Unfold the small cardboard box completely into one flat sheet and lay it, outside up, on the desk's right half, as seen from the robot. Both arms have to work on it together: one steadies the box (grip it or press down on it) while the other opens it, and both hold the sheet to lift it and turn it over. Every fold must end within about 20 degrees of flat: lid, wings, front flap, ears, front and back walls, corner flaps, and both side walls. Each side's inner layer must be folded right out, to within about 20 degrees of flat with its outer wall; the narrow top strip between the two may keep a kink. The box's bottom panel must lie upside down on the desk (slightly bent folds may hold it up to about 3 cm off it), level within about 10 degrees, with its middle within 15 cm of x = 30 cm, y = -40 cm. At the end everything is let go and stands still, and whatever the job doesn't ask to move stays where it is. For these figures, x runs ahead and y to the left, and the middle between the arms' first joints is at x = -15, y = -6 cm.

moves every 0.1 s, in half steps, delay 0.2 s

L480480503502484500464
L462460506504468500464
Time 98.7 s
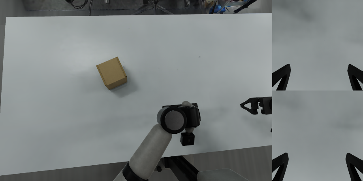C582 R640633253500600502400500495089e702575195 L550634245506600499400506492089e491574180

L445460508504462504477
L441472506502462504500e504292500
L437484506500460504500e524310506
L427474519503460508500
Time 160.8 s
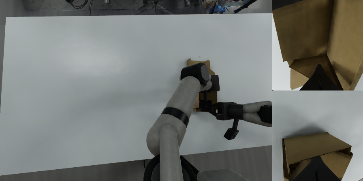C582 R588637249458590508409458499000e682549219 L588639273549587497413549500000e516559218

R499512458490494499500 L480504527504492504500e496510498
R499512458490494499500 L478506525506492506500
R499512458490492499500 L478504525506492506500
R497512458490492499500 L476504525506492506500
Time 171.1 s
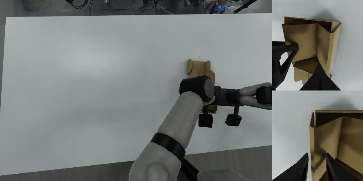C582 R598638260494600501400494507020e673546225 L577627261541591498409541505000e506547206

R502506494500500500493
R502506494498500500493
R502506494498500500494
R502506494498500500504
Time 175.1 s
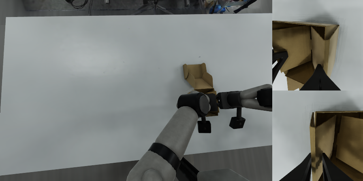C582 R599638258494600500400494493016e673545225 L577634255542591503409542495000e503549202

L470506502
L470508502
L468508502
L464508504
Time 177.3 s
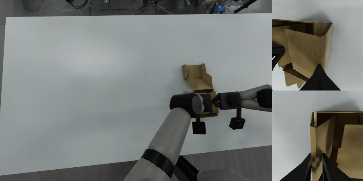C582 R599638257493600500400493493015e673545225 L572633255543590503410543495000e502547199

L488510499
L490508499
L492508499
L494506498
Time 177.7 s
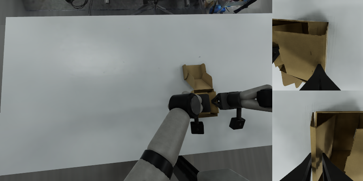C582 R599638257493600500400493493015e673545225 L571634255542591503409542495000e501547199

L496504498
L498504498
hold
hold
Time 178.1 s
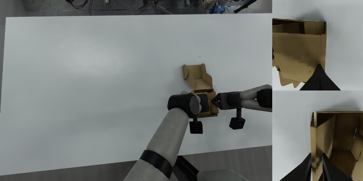C582 R599638257493600500400493493015e673545225 L570634255541591503409542495000e501547198

hold
L494506496
L489508491
L477516490
L473520490
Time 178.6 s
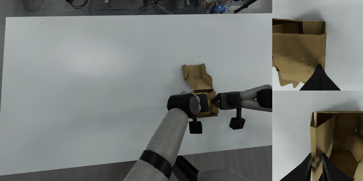C582 R599638257493600500400493493015e673545225 L568635255541591504409541495000e501547198

L472524492
L476524492
L488514493
L496508494
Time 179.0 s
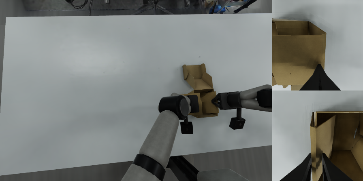C582 R599638257493600500400493493015e673545225 L561640254539592504408539494000e500548196

L498506496
L500506496
L502504496
L504502498
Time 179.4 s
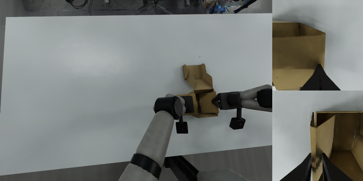C582 R599638257494600500400494493015e673545225 L559643254539592504408539494000e500549196

L504502498
L502502498
L502500498
L504496500
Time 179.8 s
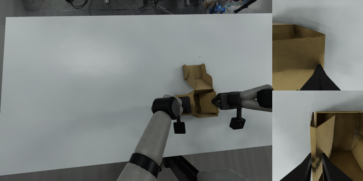C582 R599638257494600500400494493015e673545225 L557645253539592503408540494000e500550196

L506494500
L508494501
L508494501
L508492501
L508492503
L508494501
L504494502
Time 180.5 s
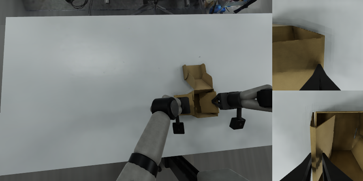C582 R599638257494600500400494493015e673545225 L557645252540592503409540494000e500550196

L502496502
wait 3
L500488500
L500476500
L500466502
L498466504
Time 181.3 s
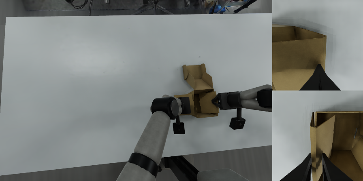C582 R599638257494600500400494493015e673545225 L558643252541591502409541494000e500549196

L496468502
L496470500
L502472500
L510474501
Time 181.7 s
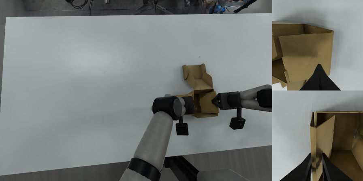C582 R599638257494600500400494493015e673545225 L559637253542591502410542494000e499546195

L514474501500500504500
L514476501
L516476503
L518476501
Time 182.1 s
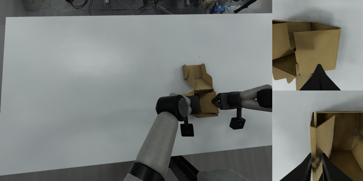C582 R599638257494600500400494493015e673545225 L561631253541591503409541494000e500543194

L520482503
L526488502
L530494502
L532494502
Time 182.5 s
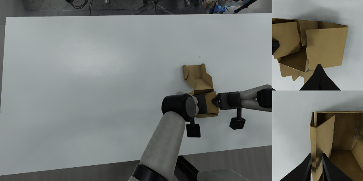C582 R599638257494600500400494493015e673545225 L565627253541591503409541494000e500542194

L530492504
L530492504
L528502504
L526516502500500504500
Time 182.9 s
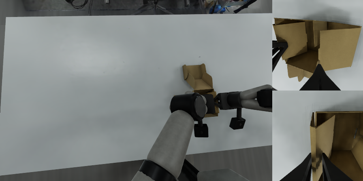C582 R599638257494600500400494493015e673545225 L570625254541591503409541494000e501542196

L524522500
L524522500e501526514
L522526499e501528514
L520522499
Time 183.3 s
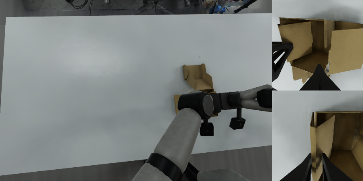C582 R599638257494600500400494493015e673545225 L575628254540592502409540495000e502544199

L510524501
L500530502
L496536502
L496534504
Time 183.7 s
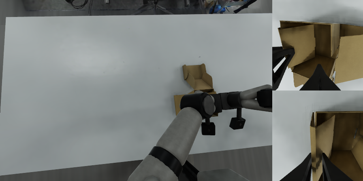C582 R599638257494600500400494493015e673545225 L578631254540592502409540496000e503548201

L488530501499498508500
L480526499499498514500
L474524500499498520500
L476522502501498518500
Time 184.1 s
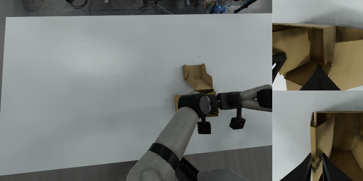C582 R599638257494600500400494493015e673545225 L577637253537593501407537495000e503550202

L476516504501498518500
L470518502501498520500
L468518504501498522500
L472514504501498518500
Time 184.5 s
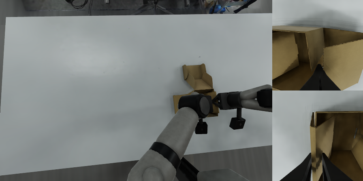C582 R599638257494600499400494493015e673545225 L572640253526596501404526495000e504550202

L472508504501498518500
L466504504501498520500
L464502504501498520500
L468502504499498516500e498500498
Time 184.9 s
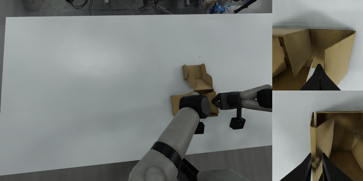C582 R599638257494600500400494493015e673545225 L567642253515599501401515495000e504549203

L468500502499498510500e493500491
L468498500
L460498493
L462496498
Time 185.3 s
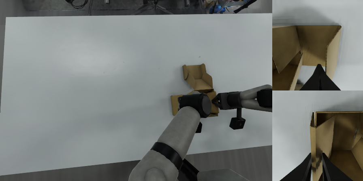C582 R599638257494600500400494493015e673545225 L562641253508600501400508494000e504548202

L472496500
L472498500500498498500
L468498500500498494500
L460500501502498494500
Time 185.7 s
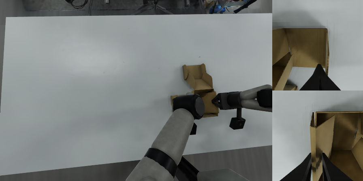C582 R599638257494600500400494493015e673545225 L557641252509600500401509495000e502546199

L460502501502498494500
L466504498500498494500
L466506498499498490500
L466508498501498486500
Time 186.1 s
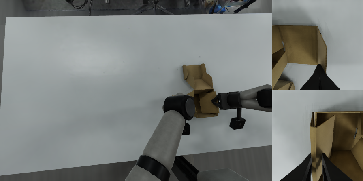C582 R599638257494600500400494493015e673545225 L551640252514599501401515495000e500545196

L462510496501498486500
L472510494499498490500
L474510496499498486500
L474510496501500478500
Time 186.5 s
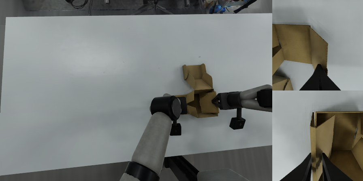C582 R599638257494600499400494493015e673545225 L546641252524597502403524494000e499546193

L470512494499498486500
L492512493498498496500
L520504499500500498500
L532502504500500496500
